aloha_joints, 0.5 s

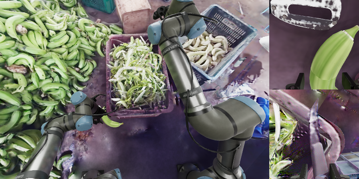R joints -71 -135 -33 -95 93 -15, 813 -154 300, 12 9 -99, 55 -83 0, 39. L joints -73 -100 -126 -65 79 -17, 387 227 25, -26 -29 -92, 60 -80 8, 65. Camera 292 53 925, 32 -5 -95, -6 -100 3
[-1.274, -1.753, -2.199, -1.130, 1.371, -0.295, 0.75, -1.241, -2.360, -0.573, -1.660, 1.619, -0.258, 0.44]

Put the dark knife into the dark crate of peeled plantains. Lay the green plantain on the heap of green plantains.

[-1.275, -1.756, -2.203, -1.124, 1.371, -0.296, 0.10, -1.244, -2.341, -0.598, -1.650, 1.619, -0.262, 0.00]
